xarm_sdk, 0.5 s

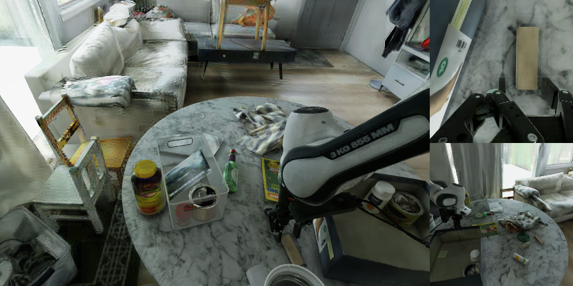R 494 83 18, -23 10 -97, 40 92 0, 50. Camera 369 461 587, 60 -50 -63, -60 -80 6
arm.set_servo_cartesian([493.5, 82.6, 17.6, 179.9, -14.7, 156.7])
arm.set_gripper_position(484)

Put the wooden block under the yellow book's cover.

arm.set_servo_cartesian([495.2, 85.9, 14.2, 180.1, -15.2, 156.8])
arm.set_gripper_position(2)
